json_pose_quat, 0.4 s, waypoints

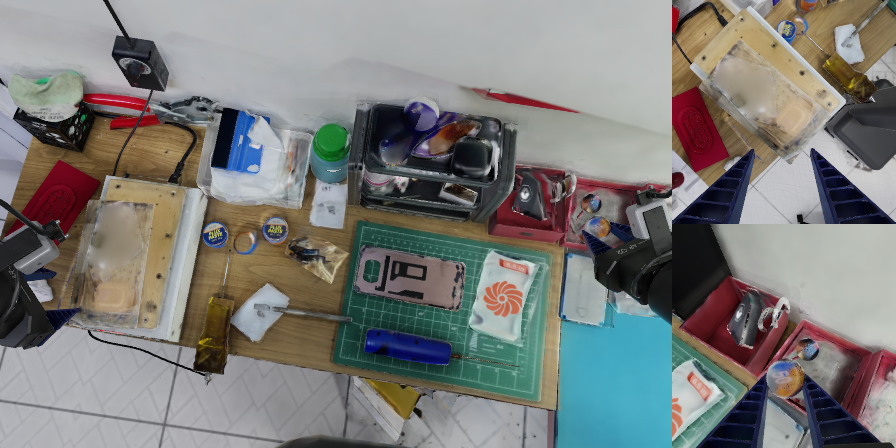R 458 -341 71, 64 38 -67, 52 -86 0, 34. L 256 370 172, 30 -30 -91, -71 -70 0, 57. Camera 168 9 961, 27 3 -96, 13 -99 0
{"right": {"position": [0.458, -0.341, 0.071], "rotation": [0.107, -0.881, -0.245, -0.391], "gripper": 0.034}, "left": {"position": [0.256, 0.370, 0.172], "rotation": [0.085, 0.901, -0.376, 0.199], "gripper": 0.057}}

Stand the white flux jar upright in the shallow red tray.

{"right": {"position": [0.470, -0.339, 0.057], "rotation": [0.107, -0.881, -0.245, -0.390], "gripper": 0.028}, "left": {"position": [0.257, 0.369, 0.173], "rotation": [0.087, 0.899, -0.382, 0.196], "gripper": 0.058}}
